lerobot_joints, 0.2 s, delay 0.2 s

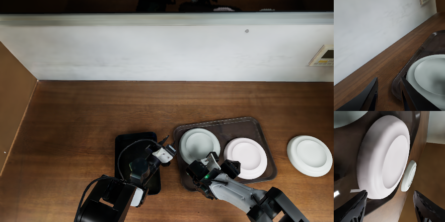R joints 41 104 49 -40 60 4, 292 -184 64, 53 -68 -50, 36 -35 86, 58. L joints -19 106 23 78 16 25, 379 71 132, 83 -56 -8, -55 -75 -37, 29. Camera 75 59 933, 48 3 -88, 2 -100 -2
{"right_j1.pos": 41.0, "right_j2.pos": 104.0, "right_j3.pos": 49.0, "right_j4.pos": -40.2, "right_j5.pos": 60.2, "right_j6.pos": 3.7, "right_grip.pos": 63, "left_j1.pos": -19.4, "left_j2.pos": 105.7, "left_j3.pos": 23.0, "left_j4.pos": 78.2, "left_j5.pos": 15.6, "left_j6.pos": 25.0, "left_grip.pos": 31}

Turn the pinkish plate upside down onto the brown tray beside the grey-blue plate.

{"right_j1.pos": 43.6, "right_j2.pos": 98.5, "right_j3.pos": 58.5, "right_j4.pos": -58.4, "right_j5.pos": 58.0, "right_j6.pos": 12.1, "right_grip.pos": 63, "left_j1.pos": -19.4, "left_j2.pos": 105.7, "left_j3.pos": 23.0, "left_j4.pos": 78.2, "left_j5.pos": 15.6, "left_j6.pos": 25.0, "left_grip.pos": 31}
